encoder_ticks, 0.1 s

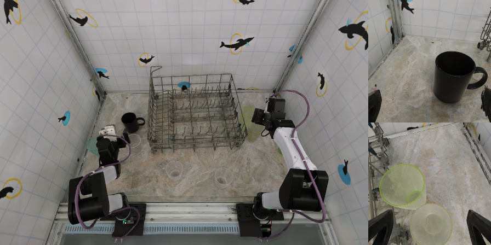R joints -4 79 62 -27 5 10, 395 -352 210, 71 -15 -69, -25 -97 -6, 72. L joints 12 73 14 45 5 -1, 351 374 146, 96 14 -25, 16 -99 4, 96. Camera -171 15 971, 57 2 -82, 0 -100 -2
1998,2948,2756,1745,2101,2157,72,2188,2884,2212,2555,2102,2037,96

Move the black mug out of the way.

1966,3056,2901,1587,2004,2079,62,2237,2893,2343,2305,2260,2165,96
